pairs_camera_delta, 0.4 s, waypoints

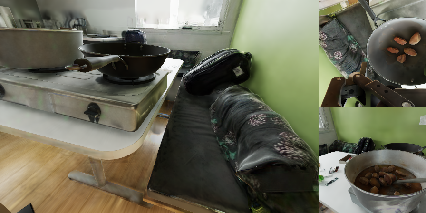R -193 -383 247, 32 80 50, -76 -9 64, 88. Camera 287, 5 -87 -50

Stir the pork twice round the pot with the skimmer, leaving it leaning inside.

position x=-70 y=+8 z=+34 rotation rx=+1.6 ry=-1.2 rz=+2.9 grip=-7
